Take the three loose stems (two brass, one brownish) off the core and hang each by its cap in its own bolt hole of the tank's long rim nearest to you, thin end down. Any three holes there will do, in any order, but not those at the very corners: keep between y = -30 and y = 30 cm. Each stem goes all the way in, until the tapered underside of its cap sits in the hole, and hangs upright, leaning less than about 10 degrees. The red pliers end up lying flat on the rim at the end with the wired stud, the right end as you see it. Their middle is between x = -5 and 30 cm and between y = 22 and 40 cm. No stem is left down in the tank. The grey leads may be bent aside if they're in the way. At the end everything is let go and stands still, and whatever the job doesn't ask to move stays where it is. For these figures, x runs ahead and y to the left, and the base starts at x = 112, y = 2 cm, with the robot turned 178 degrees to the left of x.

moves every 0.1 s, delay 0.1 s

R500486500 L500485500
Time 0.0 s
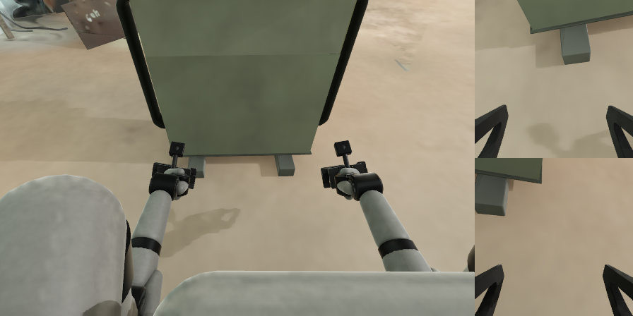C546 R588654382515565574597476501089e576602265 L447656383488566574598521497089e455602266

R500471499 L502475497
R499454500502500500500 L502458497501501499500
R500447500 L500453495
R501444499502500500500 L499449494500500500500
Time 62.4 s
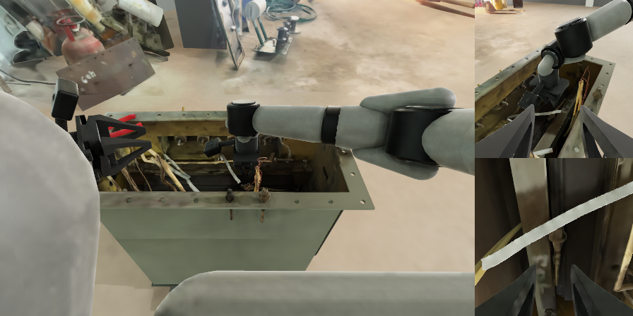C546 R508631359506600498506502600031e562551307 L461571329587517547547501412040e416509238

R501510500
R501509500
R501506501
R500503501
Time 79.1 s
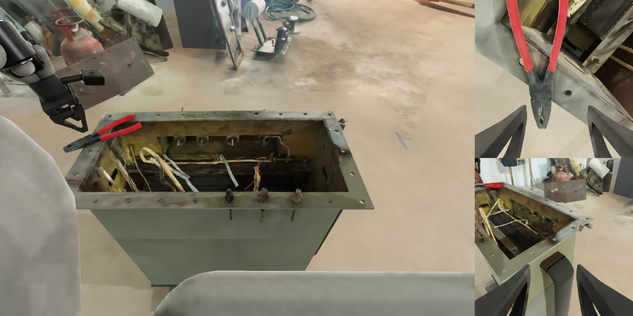C546 R614578326428518567568501573041e615510242 L400597371510599513559505419054e421527280

R511499502501502500500 L496501504498500503500
R511498502 L495501504499499504500
R513498502 L496501505499499503500
R511498502 L495500504499499502500
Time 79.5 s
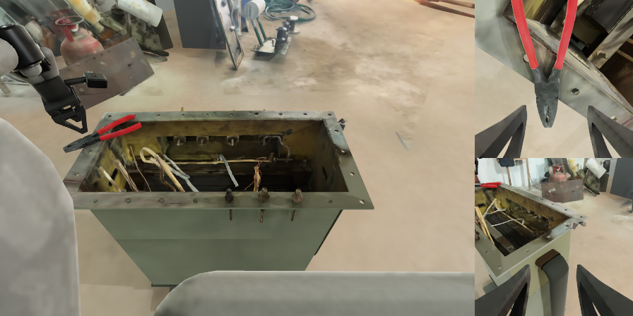C546 R618578327429518568569501572041e616512243 L398599372505599510559505419054e423528283

R509499502501502500500 L496499503499499502500
R508499502 L497500503499500502500
R509499502 L497500504499500502500
R510499501 L497499504
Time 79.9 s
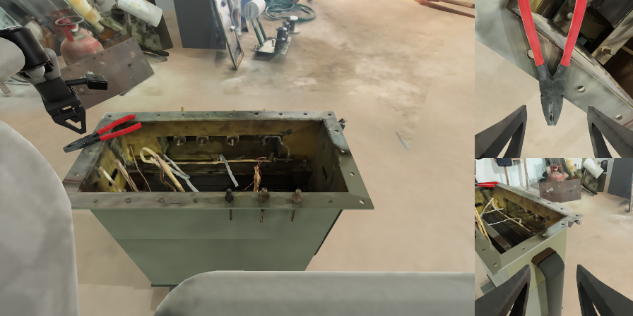C546 R622578327430518569570500571041e616513244 L396600373501600508560505420054e424530286

R506498501 L499498503
R503498502 L500498502
R501498502 L500498501
R501498502 L499497501
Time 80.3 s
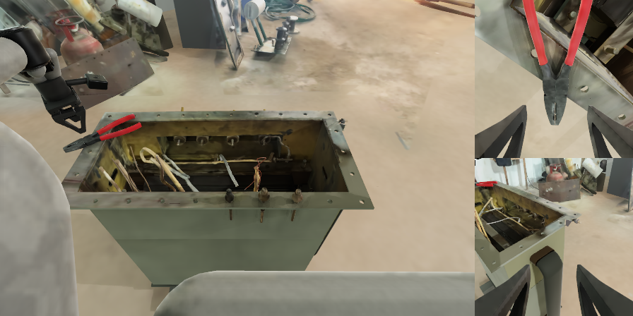C546 R624578327430518569570500571041e617513244 L396600374501600507560506420054e425530287

R501498502 L499497501
R501498502 L499498501
R501498501
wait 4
L501510501500500501500
L501520502500501502500
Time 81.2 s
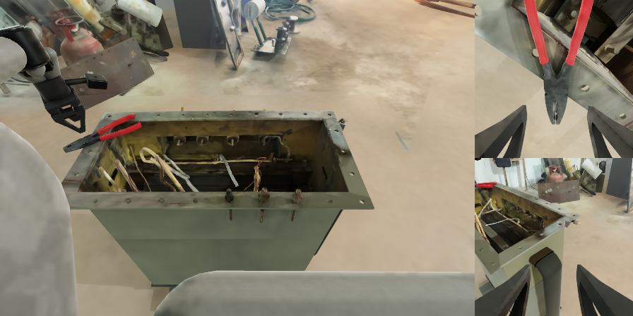C546 R624578327430518569570500571041e617513244 L395600374500600507560506420054e425530287

L501518502
L501520499
L499518500
L499517501
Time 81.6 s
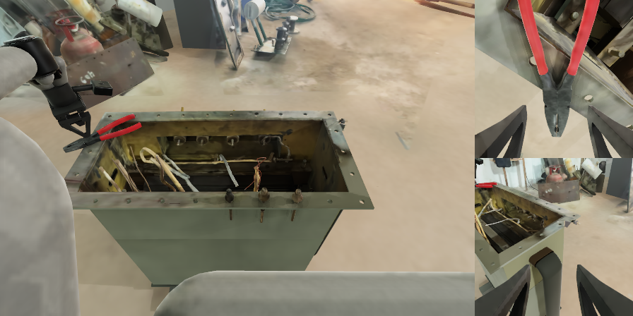C546 R624578327430518569570500571041e617513244 L396605375499600508559507419054e426533289

L500516500
L501514500
L500511500
L499511499
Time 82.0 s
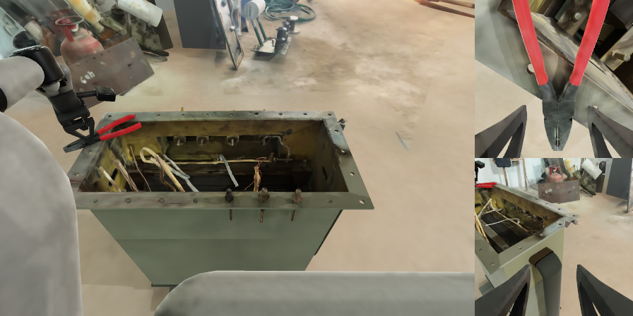C546 R624578327430517569570500571041e617513244 L396609376499600507559506419054e427535290

L499509499
L500509499
L500508499
L499508499
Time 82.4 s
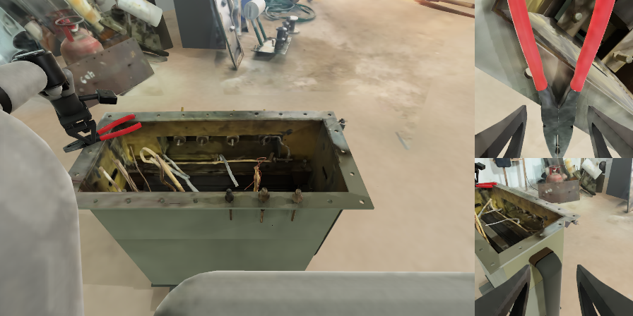C546 R624578327430517569570500571041e617513244 L396612376499600507559506419054e427536290

L499507499
L499505499499500501460
L500504499499501500460
L500503499500500500460
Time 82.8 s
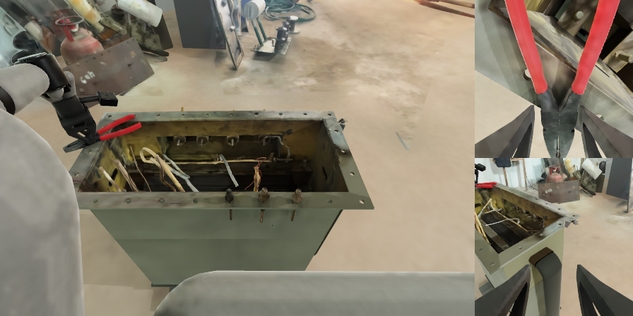C546 R624578327430517569570500571041e617513244 L396613376499600507559506419036e428537291

L500502499500500500469
L499503499500500500469
L500503500500500500469
L500503499
L500502499
L499502499
L499502499
L499502499
L500502499
L500502499
L499502499
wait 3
L499502499
L500502499
L502493499
L504484500
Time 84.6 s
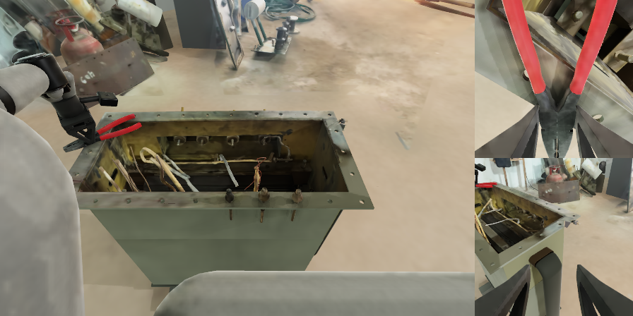C546 R624578327430517569570500571041e617513244 L396613376499600507558506419031e428537291

L515471500
L522459502
L532451507503503500490
L538450508504505501490
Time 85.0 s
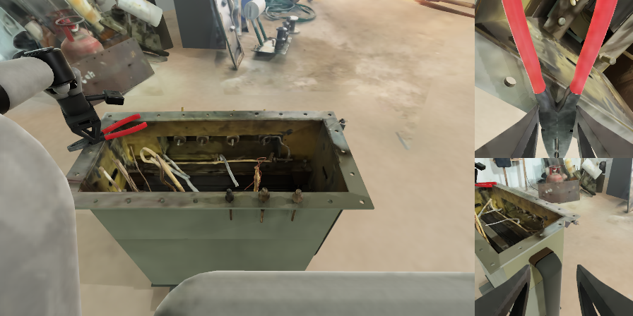C546 R624578327430517569570500571041e617513244 L403608374499600504558504418031e426533288

L540465504502508501490
L537477502501509500490
L533483500501509500490
L533485500502510501490
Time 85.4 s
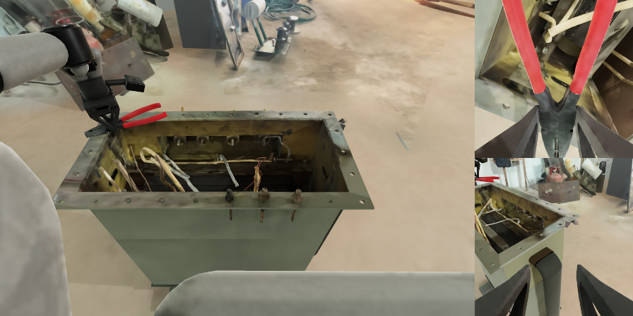C546 R624578327430517569570500571041e617513244 L419600374500600505548504412031e425527285

L535484502502511501490
L536485502502511501490
L523487503502507500490
L524488503502508500490
